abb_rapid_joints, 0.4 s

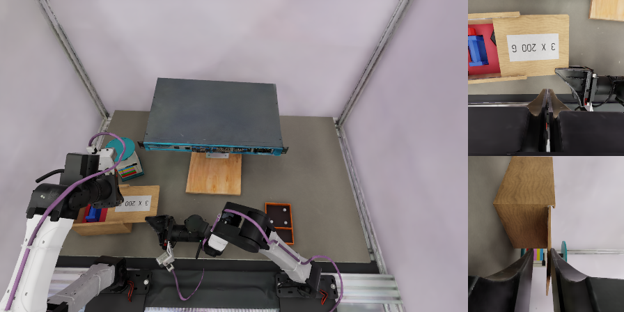R joints 68 137 58 78 -21 -92, 181 231 80, 0 100 -1, 0 1 100, 22. L joints -7 53 71 -72 0 -11, 191 281 250, 56 -7 -83, 5 -99 12, 2. Camera -140 -46 964, 57 -1 -82, 2 -100 3
T_ROB_R: MoveAbsJ [68.4,137.0,58.2,77.9,-21.4,-91.6], vmax, fine, tool0;
T_ROB_R: g_MoveTo 21.7;
T_ROB_L: MoveAbsJ [-6.5,53.5,70.6,-72.2,0.3,-11.1], vmax, fine, tool0;
T_ROB_L: g_MoveTo 1.6;

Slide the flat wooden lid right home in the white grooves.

T_ROB_R: MoveAbsJ [80.1,120.2,45.4,68.1,-5.6,-87.8], vmax, fine, tool0;
T_ROB_R: g_MoveTo 62.6;
T_ROB_L: MoveAbsJ [-22.2,57.7,57.3,-54.1,1.9,11.4], vmax, fine, tool0;
T_ROB_L: g_MoveTo 1.1;
